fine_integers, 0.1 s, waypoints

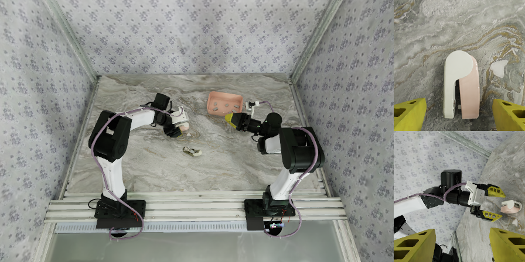R 334 -141 185, 36 93 2, 41 -14 -90, 50. L 388 83 31, 22 -48 -85, -95 -29 -8, 61. Camera -172 -6 948, 50 0 -86, -1 -100 0
33360,-14100,18483,-15853,-687,-6439,5031,38754,8286,3130,22205,-16893,7112,6088

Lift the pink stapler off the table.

33394,-14094,18495,-15852,-711,-6415,4960,38616,7974,2024,22272,-16804,7159,6202
